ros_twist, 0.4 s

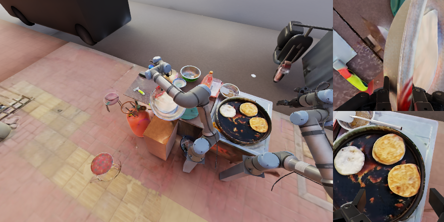R 373 -302 435, 47 1 -88, 2 -100 -1, 87. L 503 698 255, -19 -15 -97, -76 -60 24, 24. Camera -401 446 1224, 55 12 -83, 22 -98 0

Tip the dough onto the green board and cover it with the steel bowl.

right_twist: {linear: {x: 0.000, y: 0.000, z: 0.000}, angular: {x: 0.00, y: 0.00, z: 0.00}}
right_gripper: {position: 0.087}
left_twist: {linear: {x: 0.253, y: -0.047, z: 0.083}, angular: {x: 0.44, y: -0.47, z: 0.21}}
left_gripper: {position: 0.000}
